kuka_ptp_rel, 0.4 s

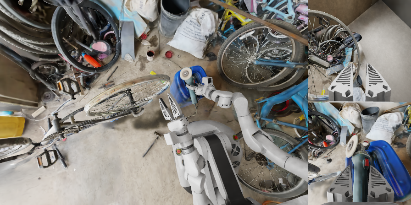R joints -27 9 -16 -89 55 -65 -56, 643 20 482, 58 16 -80, -1 -98 -20, 73. L joints 81 -3 -10 -159 -58 20 29, 512 305 834, 99 17 4, 7 -62 78, 53. Camera 398 392 1416, 18 -5 -98, -23 -97 0

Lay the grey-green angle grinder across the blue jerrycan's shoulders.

R: PTP_REL {A1 0.11, A2 0.11, A3 0.02, A4 0.19, A5 -0.06, A6 -0.05, A7 -0.08}
R: GRIP(74.7)
L: GRIP(54.5)
